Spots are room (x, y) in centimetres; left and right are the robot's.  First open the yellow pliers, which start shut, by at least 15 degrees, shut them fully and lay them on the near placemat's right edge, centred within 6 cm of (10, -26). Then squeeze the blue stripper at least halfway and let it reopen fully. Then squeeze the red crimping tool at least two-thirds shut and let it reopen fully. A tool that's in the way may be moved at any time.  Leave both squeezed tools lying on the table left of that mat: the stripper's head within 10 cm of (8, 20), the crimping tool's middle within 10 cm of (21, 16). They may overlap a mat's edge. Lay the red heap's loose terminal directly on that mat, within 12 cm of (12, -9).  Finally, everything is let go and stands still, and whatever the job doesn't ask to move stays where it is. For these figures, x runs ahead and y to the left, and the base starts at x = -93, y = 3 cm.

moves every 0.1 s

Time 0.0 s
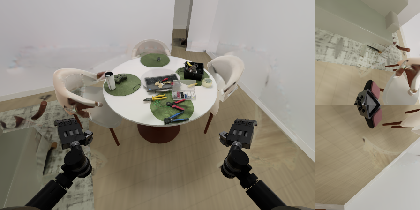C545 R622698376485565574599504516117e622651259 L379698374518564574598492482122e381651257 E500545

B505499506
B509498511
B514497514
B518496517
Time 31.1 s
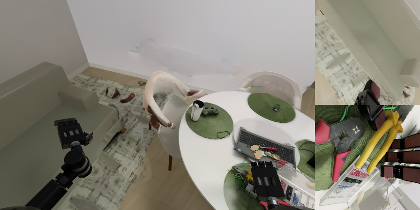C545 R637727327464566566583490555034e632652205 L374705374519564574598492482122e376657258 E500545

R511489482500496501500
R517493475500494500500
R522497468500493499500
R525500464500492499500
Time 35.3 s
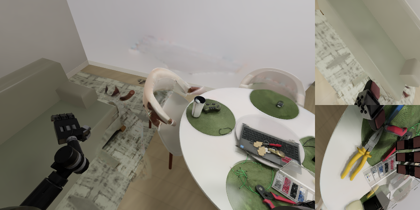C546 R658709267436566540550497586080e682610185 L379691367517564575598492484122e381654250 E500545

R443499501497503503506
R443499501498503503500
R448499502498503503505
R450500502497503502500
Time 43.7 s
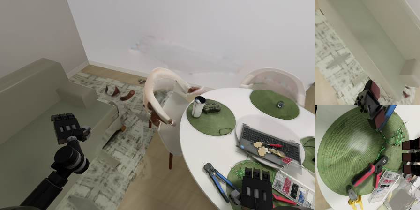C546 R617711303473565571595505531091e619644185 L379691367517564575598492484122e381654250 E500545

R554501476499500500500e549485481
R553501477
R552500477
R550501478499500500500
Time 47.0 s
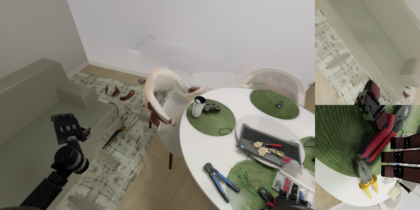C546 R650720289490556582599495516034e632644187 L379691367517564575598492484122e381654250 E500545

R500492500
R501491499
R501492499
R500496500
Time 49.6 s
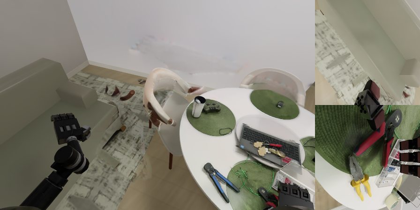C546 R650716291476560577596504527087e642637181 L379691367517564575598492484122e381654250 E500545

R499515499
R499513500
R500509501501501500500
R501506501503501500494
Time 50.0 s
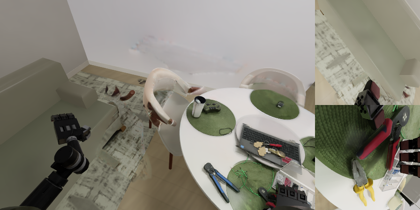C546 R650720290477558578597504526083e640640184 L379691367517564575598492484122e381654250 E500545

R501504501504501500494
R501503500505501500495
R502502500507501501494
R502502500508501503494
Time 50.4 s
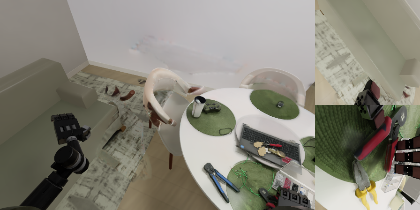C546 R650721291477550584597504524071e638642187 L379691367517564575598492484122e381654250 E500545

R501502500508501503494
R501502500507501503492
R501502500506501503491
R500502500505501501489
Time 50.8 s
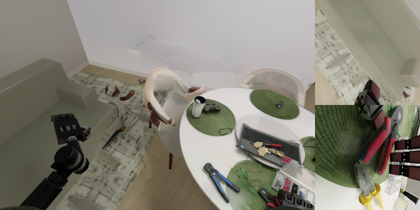C546 R651722290477540589597506523053e637644190 L379691367517564575598492484122e381654250 E500545

R500502500504500500487
R499502500503500501491
R500501500503501501487
R500501500502501500494
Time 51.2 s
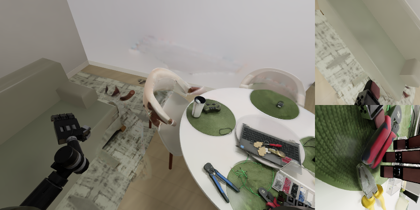C546 R651722290477535591597505523034e635646192 L379691367517564575598492484122e381654250 E500545

R499502500
R499501499
R500500500 B500500500
hold
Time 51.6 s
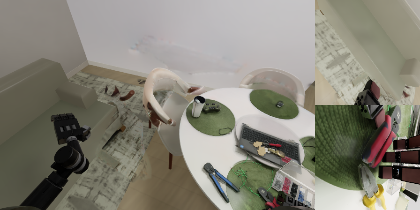C546 R650722290477535591597505523031e635646192 L379691367517564575598492484122e381654250 E500545

R500499500
R500498499
hold
hold
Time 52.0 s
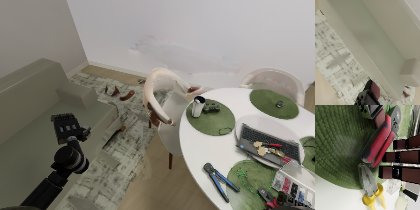C546 R650721290477535591597505522031e635646191 L379691367517564575598492484122e381654250 E500545

hold
hold
R499497501
R499494502
R495489506
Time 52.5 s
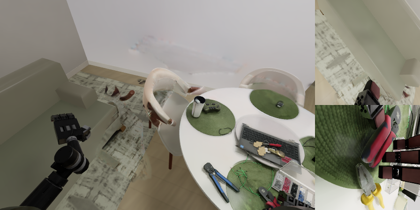C546 R650719291477535591597505522031e635645191 L379691367517564575598492484122e381654250 E500545

R491485510
R483490520
R476495529
R472497535501501501500
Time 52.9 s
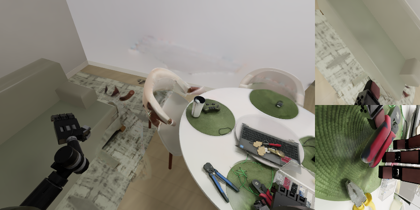C546 R641716300478535591597505522031e631647193 L379691367517564575598492484122e381654250 E500545

R470499538
R469500538
R469500538
R469499538501501500500
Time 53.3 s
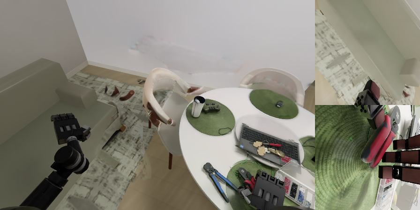C546 R628716316479535591598505521031e621653205 L379691367517564575598492484122e381654250 E500545

R469499538
R468500538
R469500538500501501500
R469499539
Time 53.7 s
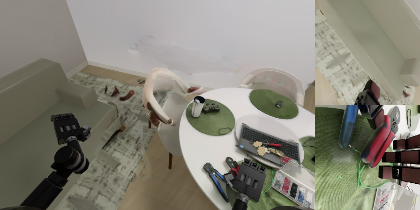C546 R615716332480535592598505520031e609656219 L379691367517564575598492484122e381655250 E500545

R469499538
R469499538501501500500
R469499538
R471501536
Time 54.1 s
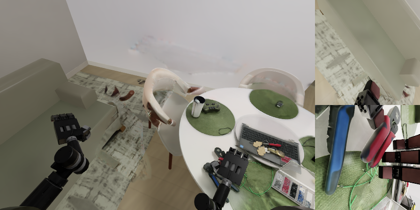C546 R602716347481534592598505518031e596655237 L379691367517564575598492484122e381655250 E500545

R473502532
R482507522
R489512513
R495512506
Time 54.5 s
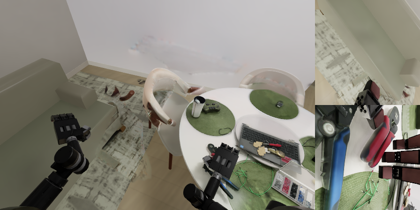C546 R595720355481534592598506518031e585651252 L379691367517564575598492484122e381655250 E500545

R498508503
R499505501500500500506
R499501501499500499506
R500500500500500500500
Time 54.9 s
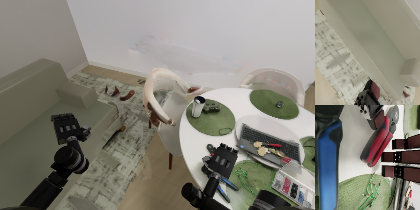C546 R595721355480534592598506519035e580648257 L379691367517564575598492484122e381655250 E500545

R500500500500500500500
R502503498
R501502499
hold
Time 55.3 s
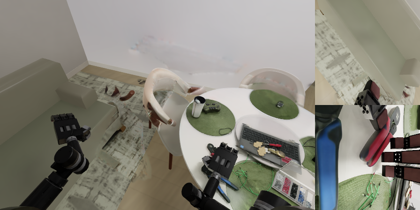C546 R595722355481534592598506519035e581648256 L379691367517564575598492484122e381655250 E500545

hold
hold
hold
R500500500499500500505
R500500500499500500505
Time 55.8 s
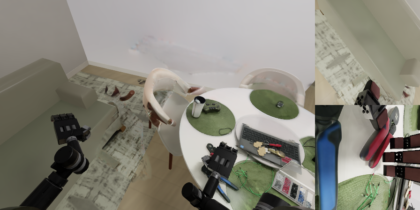C546 R595721355480535592598506519040e582649255 L379691367517564575598492484122e381655250 E500545

R502500498499500501511
R500498500498500500511
R502498500498500501514
R501497501498500501510e514508487
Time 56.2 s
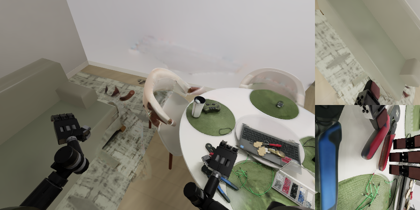C546 R595721355480537591598508519061e586651250 L379691367517564575598492484122e381655250 E500545

R502497500497500500511
R500497501495499500508
R501498500495499500510
R501497500495499500507
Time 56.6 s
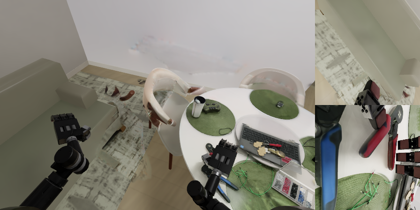C546 R594721355478544587598509520077e590653246 L379691367517564575598492484122e381655250 E500545

R501497500495500501509
R502497500496500502507
R503497501497500501505
R504497501498500501500
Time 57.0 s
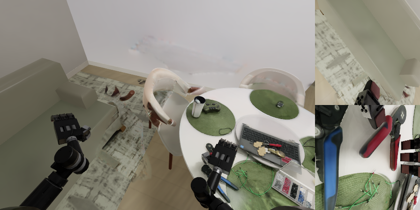C546 R593721355477549584597513519088e592654242 L379691367517564575598492484122e381655250 E500545

R503496501
R504496501
R504496501
R504496501
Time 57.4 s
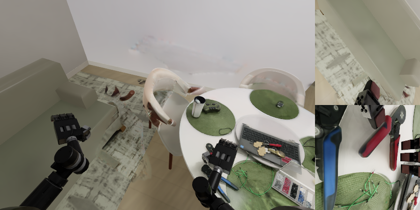C546 R594721355476549584597514519088e593654242 L379691367517564575598492484122e381655250 E500545

R502498501
hold
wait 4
R500495500
R500489500
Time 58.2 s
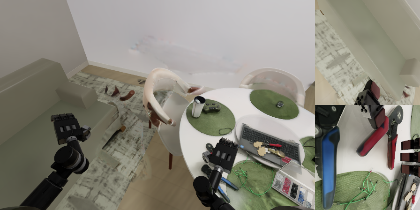C546 R594719355477549584597513519088e593654240 L379691367517564575598492484122e381655250 E500545

R500480498
R500472496
R501471484497500499512
R501473472495500497512
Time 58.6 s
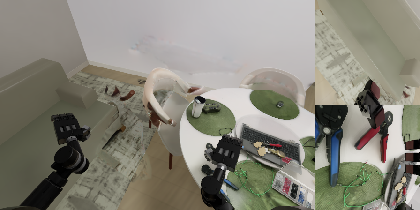C546 R595707350478553582598511519098e594655230 L379691367517564575598492484122e381654250 E500545

R500479462494500497514
R499482455493500497510e501495457
R499488466495500498508e503496469
R499493480497500499500
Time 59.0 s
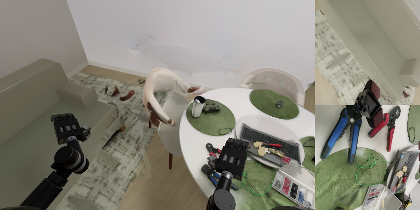C546 R595700335480560577598508518114e594653215 L379691367517564575598492484122e381654250 E500545

R499497490
R499500497
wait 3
B500495495
B500490489
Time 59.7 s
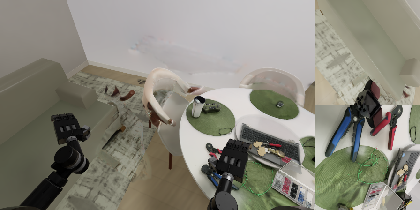C546 R595699334481561577598508518115e594652213 L379691367517564575598492484122e382654250 E500545

B500485485
B500481482
B500479479
B500478478
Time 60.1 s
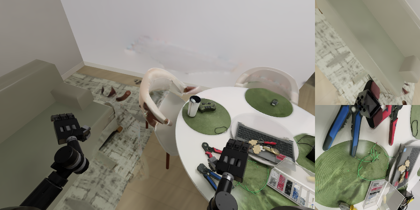C546 R595698331483561577598508516115e591651210 L380689369519564574598492481122e380653252 E500545

B500478477
B500478476
B500478476
B500478476
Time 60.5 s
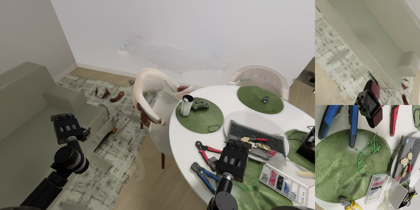C545 R595698333484561578599508514115e588651212 L381690376521564574598492479122e377653259 E500545

B500478476
B500478476
B500478476
B500478476
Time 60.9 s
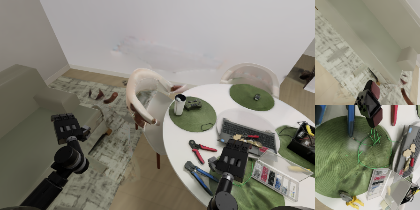C546 R595701334483561577598508515115e590654214 L380692374520564574598492481122e379656257 E500545

B500478476
B500478476
B500478476
B500478476
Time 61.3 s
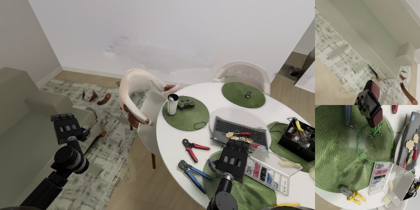C545 R597698336483561577598508515115e593651216 L383690376520564574598492481122e381653259 E500545

B500482482
B500482482
B500482481
B500481479
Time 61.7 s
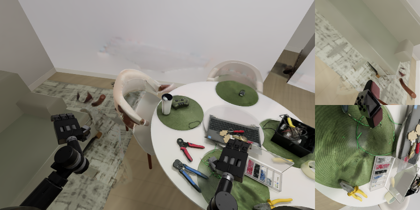C545 R592699335483561577598508516115e587652215 L377690374519564574598492481122e376654257 E500545

B500479478
B500478477
B500478476
B500478476
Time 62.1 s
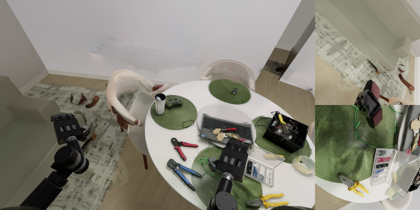C545 R594700335483561577598508515115e589653214 L379691375520564574598492481122e378655257 E500545

B500478476
B500478476
B500478476
B500478476
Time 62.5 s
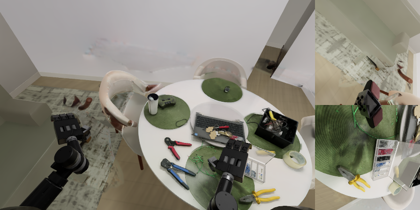C545 R597701338483561577598508516115e593654217 L382693377519564574598492481122e381656260 E500545

B500478476
B500478476
B500478476
B500478476
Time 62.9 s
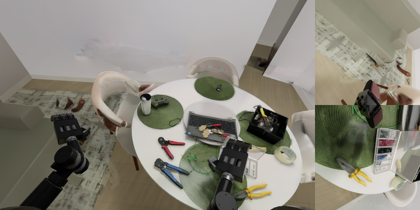C545 R596696340483561577599508515115e591649219 L382687381520564574598492480122e380651263 E500545

B500478476
B501482482
B501482482
B501482481
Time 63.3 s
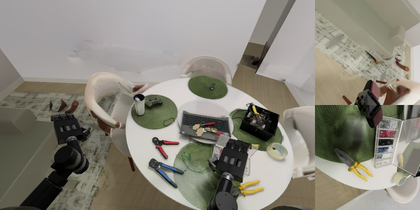C545 R594698337483561577598508516115e590652216 L379690376519564574598492481122e378654259 E500545

B500481479
B500479478
B500478477
B500478477
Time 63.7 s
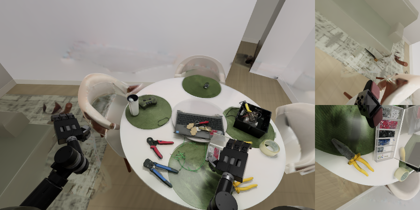C545 R594698335484561577599508514115e588651215 L380689377520564574598492480122e377653260 E500545

B501478476
B501478476
B501478476
B501478476
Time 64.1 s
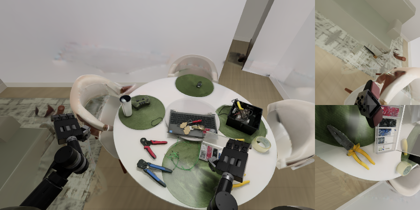C544 R591697334483561577599508515115e587650214 L377689374520564574598492481122e375652257 E500545

B500478476
B500478476
B500478476
B501478476
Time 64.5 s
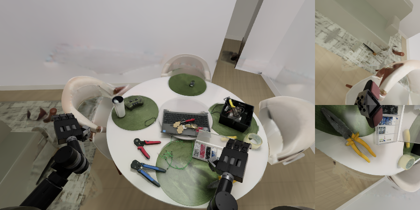C545 R594697336483561577598508515115e590650216 L380689376519564574598492481122e378652258 E500545

B501478476
B501478476
B501478476
B501482482
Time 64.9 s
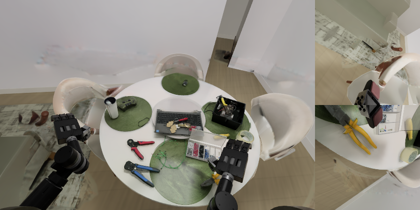C545 R593697337482561577598508516115e589650217 L378689375519564574598492481122e378652258 E500545

B501482482
B501482481
B501481479
B501479478
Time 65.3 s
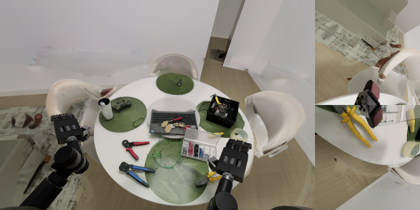C545 R593695339483561577598508516115e589648218 L378687377519564574598492481122e377650260 E500545

B500478477
B500478476
B501483482
B501488487
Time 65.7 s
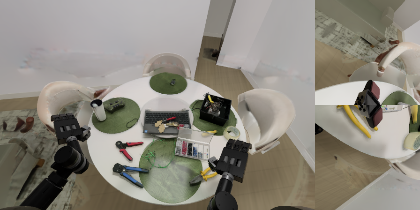C545 R590700337482561577598508516115e586653216 L375692375519564574598492481122e374655258 E500545

B501493492
B501496495
hold
hold
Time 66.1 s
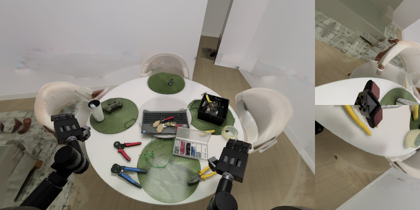C545 R593700334483561577598508516115e590653213 L379692373519564574598492481122e378655255 E500545

hold
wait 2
R496500500499496500500 L508500496499501500495
R493500499497492500500 L516501493499502500495
R487501497495485499500 L533502487497505499500
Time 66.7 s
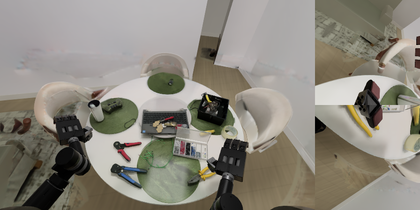C545 R590700334475564573596508526115e592653210 L384692370521566573597492479118e380656254 E500545

R481501496493479498500 L546502482496506499500
R479500495492477498500 L553502479496507499500
R478500495492476499500 L556502478495508499500
R480501496492477499500 L556503479495508498500
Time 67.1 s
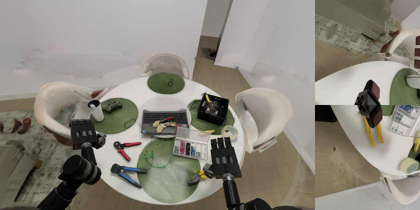C545 R580700332455573551581510557115e600652203 L407692361529570565594489469117e388657250 E500545

R481500499493478499500 L558503478495508499500
R488499501496486500500e554512520 L533501487498504499500
R489500507495484499500e564511540 L533501492496506499500
R482502511492477498500 L550502488493511499500
